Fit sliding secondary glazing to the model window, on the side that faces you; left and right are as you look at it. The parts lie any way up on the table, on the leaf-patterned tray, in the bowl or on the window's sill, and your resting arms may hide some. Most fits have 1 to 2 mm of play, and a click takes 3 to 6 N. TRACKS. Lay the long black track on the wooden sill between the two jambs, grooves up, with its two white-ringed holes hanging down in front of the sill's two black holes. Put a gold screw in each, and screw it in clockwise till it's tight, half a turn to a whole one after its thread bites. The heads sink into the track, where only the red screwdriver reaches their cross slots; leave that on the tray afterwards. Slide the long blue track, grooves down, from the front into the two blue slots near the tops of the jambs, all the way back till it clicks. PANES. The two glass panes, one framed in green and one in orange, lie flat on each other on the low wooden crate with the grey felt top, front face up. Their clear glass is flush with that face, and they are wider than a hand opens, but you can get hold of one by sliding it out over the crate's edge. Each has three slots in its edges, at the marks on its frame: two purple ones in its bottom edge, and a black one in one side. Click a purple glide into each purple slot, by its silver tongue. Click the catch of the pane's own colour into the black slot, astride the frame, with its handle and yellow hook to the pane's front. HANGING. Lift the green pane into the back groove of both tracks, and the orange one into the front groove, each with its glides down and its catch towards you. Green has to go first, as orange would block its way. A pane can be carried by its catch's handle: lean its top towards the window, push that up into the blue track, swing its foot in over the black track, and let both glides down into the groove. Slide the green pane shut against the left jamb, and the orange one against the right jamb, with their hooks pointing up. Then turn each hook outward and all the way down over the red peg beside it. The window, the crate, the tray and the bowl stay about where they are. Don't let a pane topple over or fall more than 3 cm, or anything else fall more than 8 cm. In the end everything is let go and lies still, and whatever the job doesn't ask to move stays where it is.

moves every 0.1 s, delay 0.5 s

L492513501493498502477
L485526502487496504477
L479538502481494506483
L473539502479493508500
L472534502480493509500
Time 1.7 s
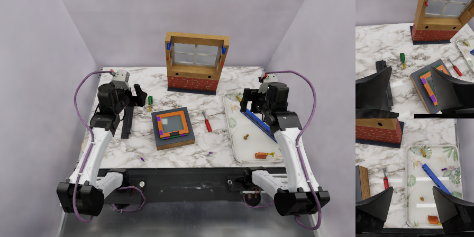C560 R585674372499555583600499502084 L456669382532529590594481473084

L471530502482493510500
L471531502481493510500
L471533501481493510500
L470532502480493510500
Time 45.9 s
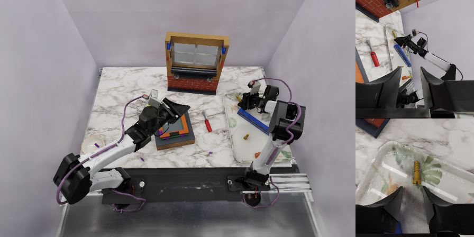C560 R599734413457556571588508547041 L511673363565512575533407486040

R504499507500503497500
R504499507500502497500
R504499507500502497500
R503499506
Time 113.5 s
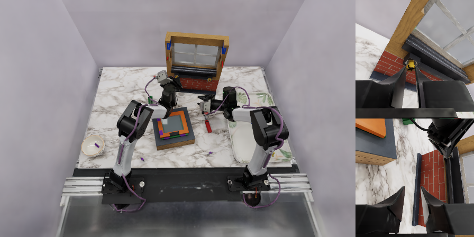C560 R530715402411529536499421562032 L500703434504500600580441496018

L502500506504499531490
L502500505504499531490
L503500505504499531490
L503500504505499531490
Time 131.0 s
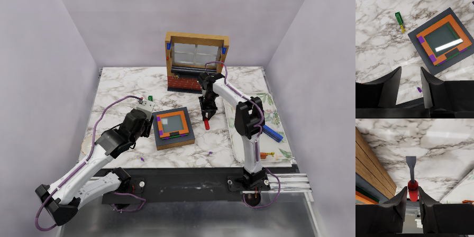C560 R540723377492599492599509508021 L466688351518557580594515469040

R486463495498512512490 L529509506510498502500
R485461494497513514490 L538511504511500503500
R488464496498511512490 L530512502508500503500
R487463496498512512490 L529511503509500503500
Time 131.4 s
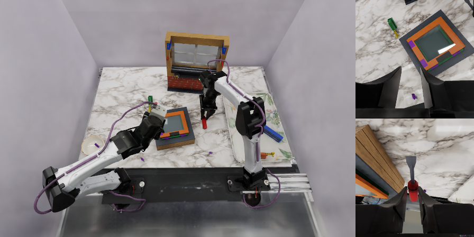C560 R537719376483598489599516498021 L477692352518554583592522466040

R485462495498512513490 L530509504510500502500
R484460494497513514490 L538512503511501504500
R487464495498511512490 L530511500509502504500
R487464495497511512490 L529509506510502504500
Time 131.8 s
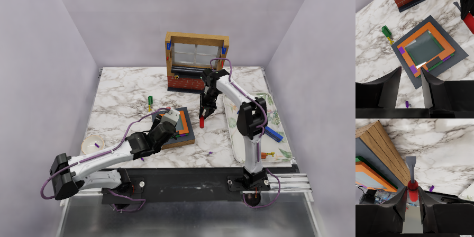C560 R534715375475596487596524488021 L488695352519548586590527465040

R486465494497512513490 L531504513511502502500
R485465494496513514490 L535507516512502503500
R488467494497511512490 L529506512509502504500
R491472496499508510490 L525499514509501501500
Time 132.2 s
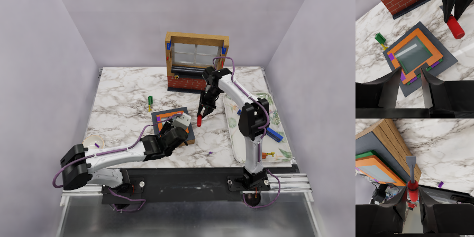C560 R531710374466593486593531478021 L498699352520543588588532464040

R494478498500505507490 L523491516509501499500
R496483498500504506490 L523491517508501498500
R497484499501503505490 L520494515507501499500
R497484499501502505490 L514495514506500500500
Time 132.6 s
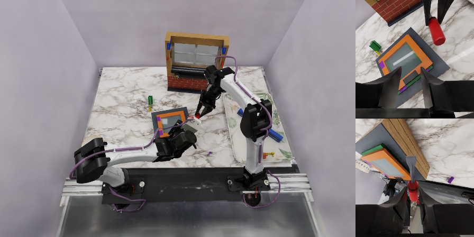C560 R528705373458590486588536468021 L507704355522539590585538463040

R498484499501502505490 L512495513505500500500
R498486499502502504490 L511496511504500500500
R499488499501501503490 L511497510504501500500
R499494499 L510498510503501500500
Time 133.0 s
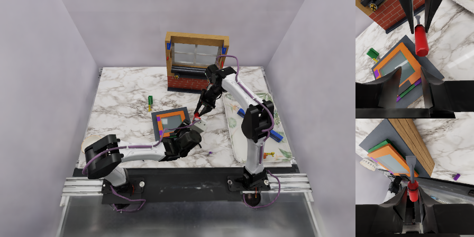C560 R527703373455588486585538464021 L514705358524534591584540463040

L510499509503501500500
R500503501 L509498507
R500503501 L508498505
R500503501 L506498503
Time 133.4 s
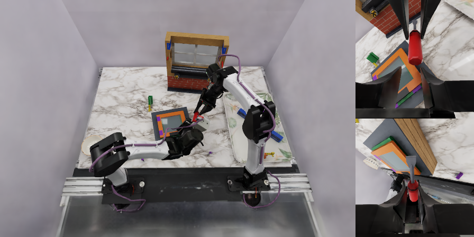C560 R526700372452587487583541463021 L516705361524531592584541464040

R500503501 L505498503
R500503501 L505499503
R500503501 L505499502
R500503501 L504500502
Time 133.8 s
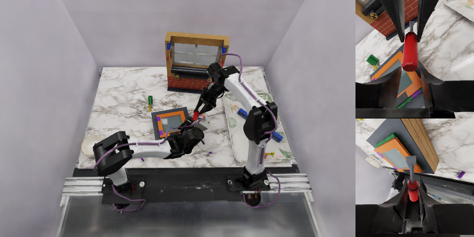C560 R526698372450586488582543463021 L518705363524529592584542465040

R500504501 L502500501
R500504500
R500504500
R500503500
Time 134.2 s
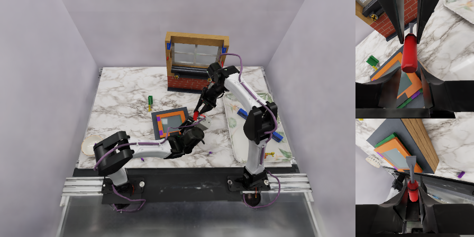C560 R526698372450586488582543463021 L519705363525529593584542465040

hold
hold
hold
L502502507
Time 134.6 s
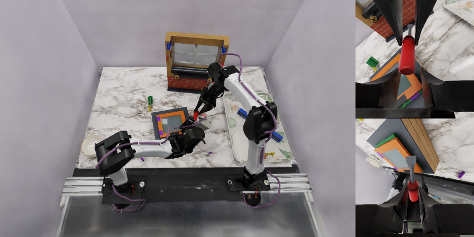C560 R526698372450586488583543463021 L519705364525528593583542465040

L503503513501499501500
L504504517
L504503515
L504501511
L504499507501500500500
L504499506
L503501507
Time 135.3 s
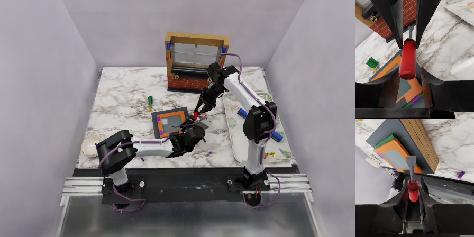C560 R526699372450586487583542463021 L520705366524528593584543465040

L502502508
L501502509
L502500505
L502499502
